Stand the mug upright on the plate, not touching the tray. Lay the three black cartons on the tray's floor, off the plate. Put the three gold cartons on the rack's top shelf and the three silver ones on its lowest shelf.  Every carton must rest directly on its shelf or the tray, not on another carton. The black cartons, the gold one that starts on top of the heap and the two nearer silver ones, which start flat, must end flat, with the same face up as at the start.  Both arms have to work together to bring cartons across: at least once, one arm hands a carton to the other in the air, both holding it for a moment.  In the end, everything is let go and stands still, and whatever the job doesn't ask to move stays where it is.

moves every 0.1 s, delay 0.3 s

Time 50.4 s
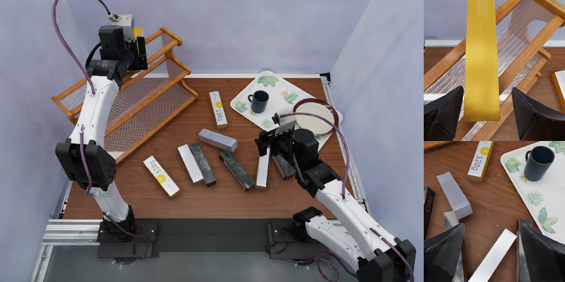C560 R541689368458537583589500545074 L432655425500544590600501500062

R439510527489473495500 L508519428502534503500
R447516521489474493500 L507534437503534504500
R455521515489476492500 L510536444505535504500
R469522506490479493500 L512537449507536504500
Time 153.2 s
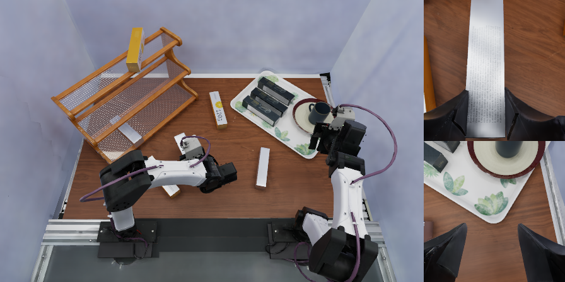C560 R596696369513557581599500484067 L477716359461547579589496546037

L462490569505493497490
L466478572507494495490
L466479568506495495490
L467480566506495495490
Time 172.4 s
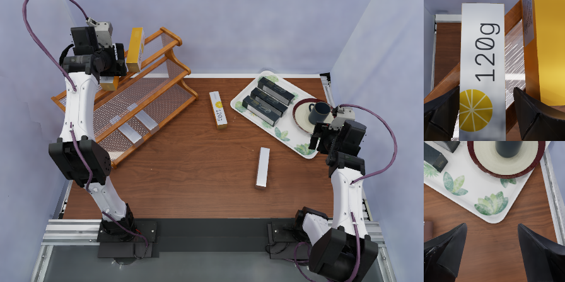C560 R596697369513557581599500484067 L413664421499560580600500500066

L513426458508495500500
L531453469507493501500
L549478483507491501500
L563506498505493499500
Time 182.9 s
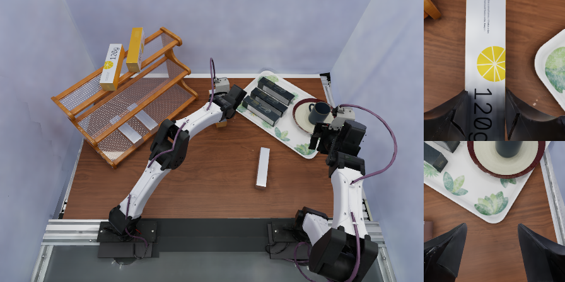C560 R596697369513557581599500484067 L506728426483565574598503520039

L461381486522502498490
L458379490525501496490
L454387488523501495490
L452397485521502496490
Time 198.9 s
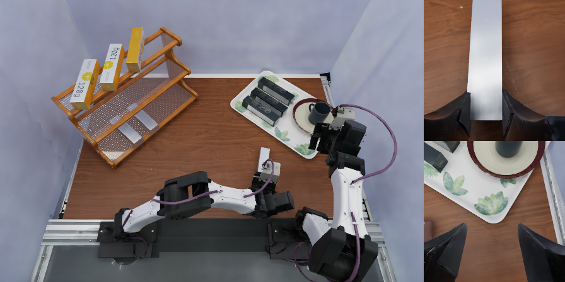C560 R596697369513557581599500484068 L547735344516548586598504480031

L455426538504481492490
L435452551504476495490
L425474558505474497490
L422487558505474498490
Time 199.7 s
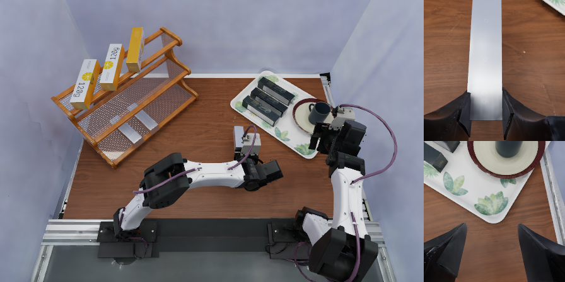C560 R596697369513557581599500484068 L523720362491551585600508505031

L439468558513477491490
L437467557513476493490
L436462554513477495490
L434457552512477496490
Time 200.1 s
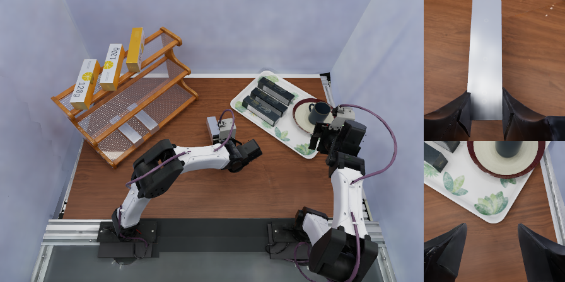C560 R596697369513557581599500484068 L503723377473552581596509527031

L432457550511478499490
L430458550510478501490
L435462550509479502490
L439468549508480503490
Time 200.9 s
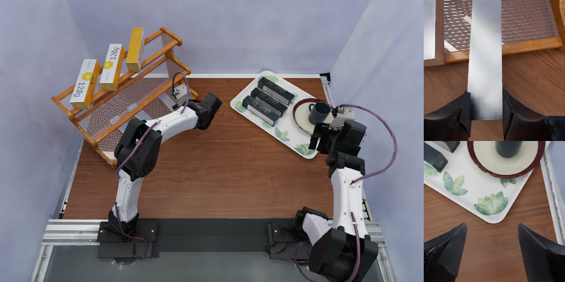C560 R596697369513557581599500484068 L464716407442550564576503565031

L479497529508497501490
L483501525508499501490
L490505518507499501490
L494512511505499501490
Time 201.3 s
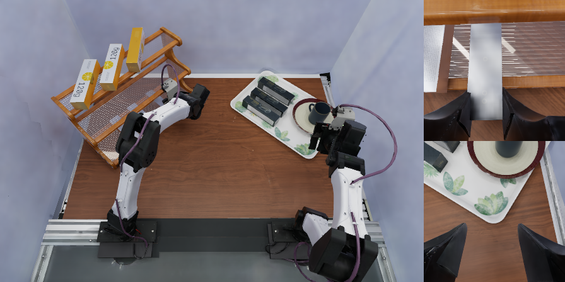C560 R596697369513557581599500484068 L452720416435550557568506573031

L497513508504499501490
L498511506505499500490
L497506506505499500490
L498504506506499500490
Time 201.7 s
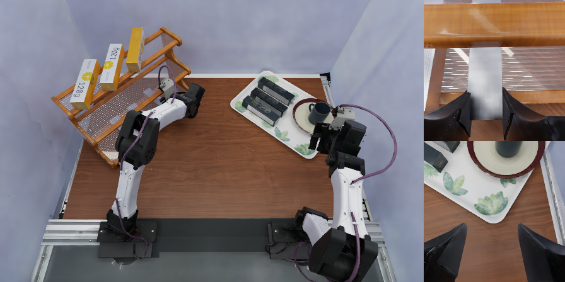C560 R596697369513557581599500484068 L449724420435549558568504573031

L498503507505499500490
L498503506505499500490
L497504504504498500490
L496506501502498500490
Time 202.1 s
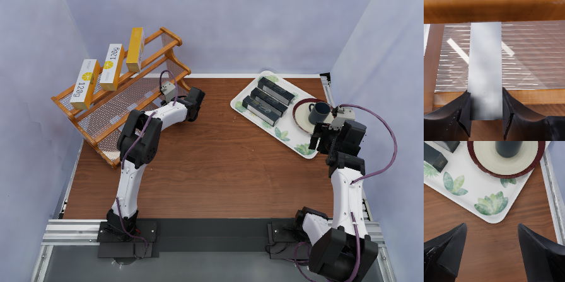C560 R596697369513557581599500484068 L449728420435549558569505573031

L496506500
L496505500
L496505500
L496506500
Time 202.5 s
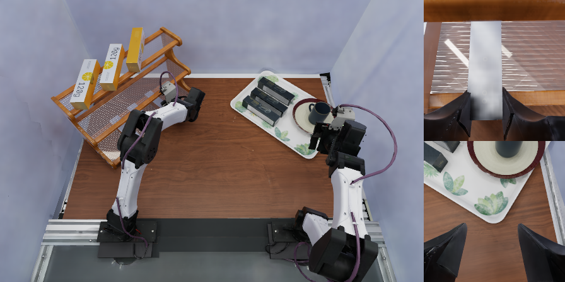C560 R596697369513557581599500484068 L450728421435548560569502573031

L496506500
L496506500
L496505500
L496505500
L496505500
L496505500
L496505500
L496505500
L496505499
L496505498
L497505498
L497505498
L496503498500499501533
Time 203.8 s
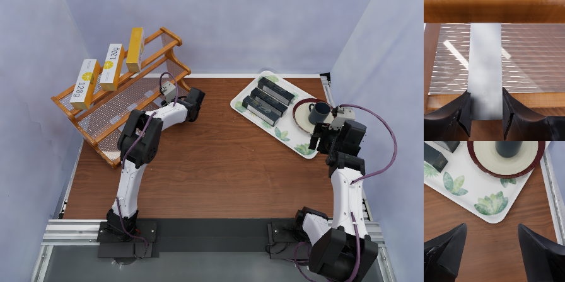C560 R596697369513557581599500484068 L450728421435547560568501573031

L495500499500499501533
L495498499500499501531
L497489501
L505485495
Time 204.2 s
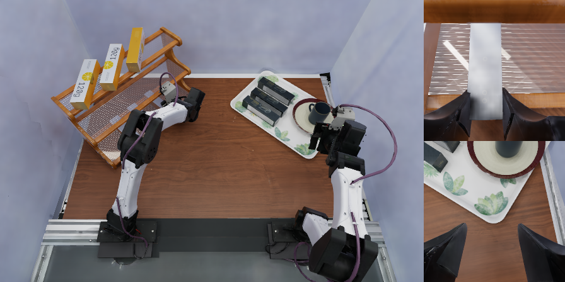C560 R596697369513557581599500484068 L449729421435547560568502573046

L510484490501499501500
L519474483502499500500
L525462479503500500500
L539457470
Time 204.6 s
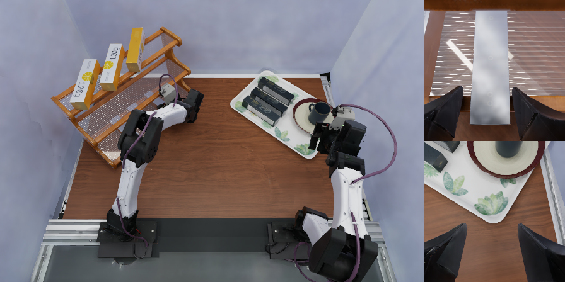C560 R596697369513557581599500484068 L448731420433547558567503574063

L549453462501503499500
L547451462502502498500
L539450466504500497500
L526455471504498498500
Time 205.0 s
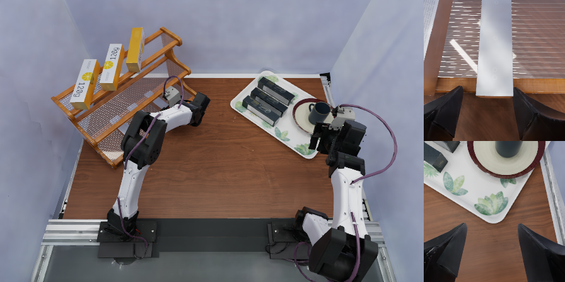C560 R596697369513557581599500484068 L454730414432547557566505575063

L518459476504498499500
L511463483504498499500
L509467487503499500500
L505471492503499500500
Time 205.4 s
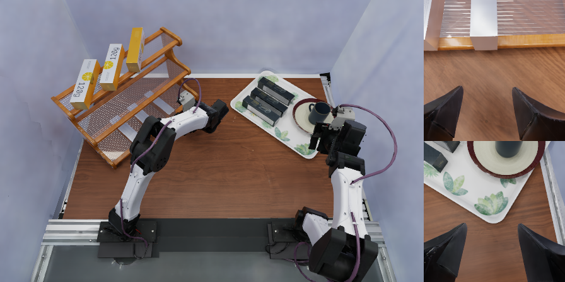C560 R596697369513557581599500484068 L468724404435549559569504572063

L504473496504500500500
L504477497503500500500
L503479498503501500500
L504479498503501500500
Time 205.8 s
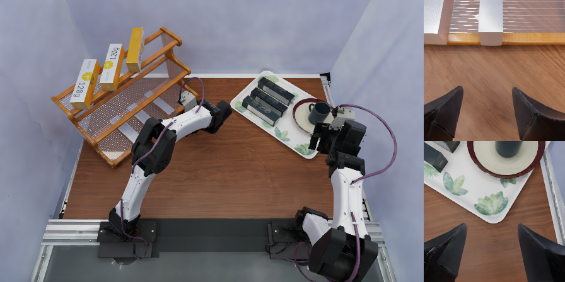C560 R596697369513557581599500484068 L469720401434549557567503574063

L505479499503501500500
L505479499503501500500
L505479499503502500500
L505479499503502500500
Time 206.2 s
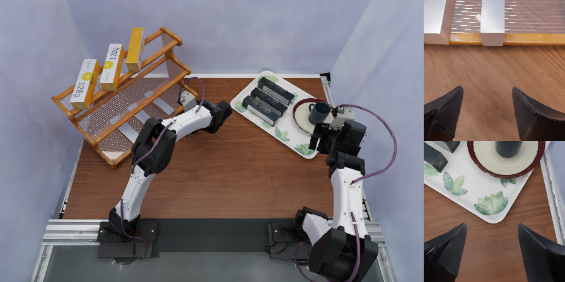C560 R596697369513557581599500484068 L469720401434549557566503575063

L505479499503502500500
L505479499503502500500
L505479499503502500500
L505479499503502500500
L505479499503502500500
L504480500503502500500
L503480501503501500500
L500481502503500500500
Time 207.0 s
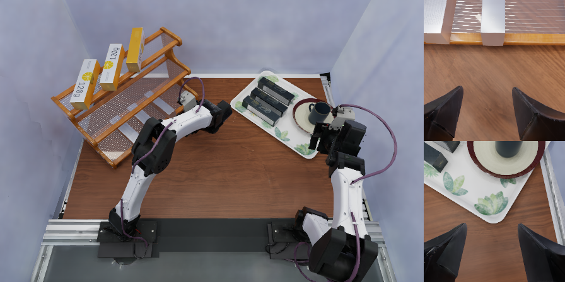C560 R596697369513557581599500484068 L469720401434549557566503575063

L499483502503500500500
L498486501
L498488501
L498488501
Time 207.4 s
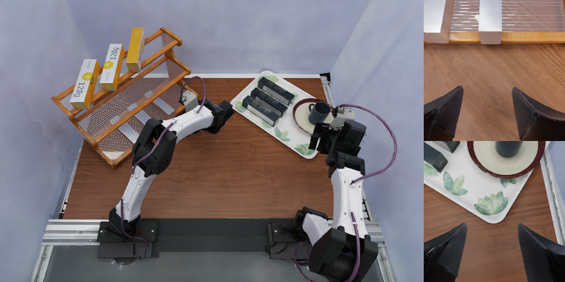C560 R596697369513557581599500484068 L471718400434548558567503574063

L498488501
L498488501
L498488501
L499488501
L499491501
L499496500
hold
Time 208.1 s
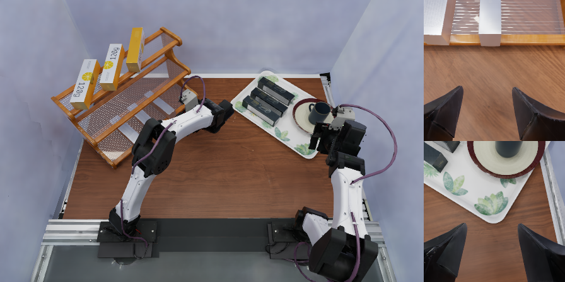C560 R596697369513557581599500484068 L471717401434548558567502574063

hold
hold
hold
hold
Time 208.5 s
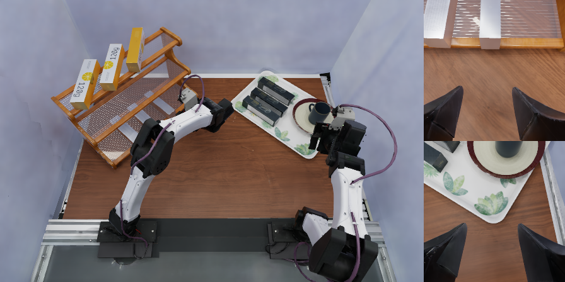C560 R596697369513557581599500484068 L470715401434547559567501574063

hold
hold
hold
hold
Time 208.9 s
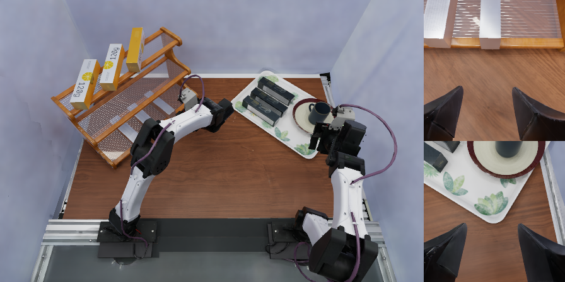C560 R596697369513557581599500484068 L470715401434547559567501574063

hold
hold
hold
hold
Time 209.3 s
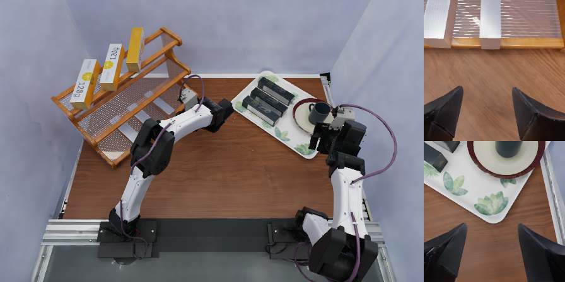C560 R596697369513557581599500484068 L470715401434547559567501574063

done
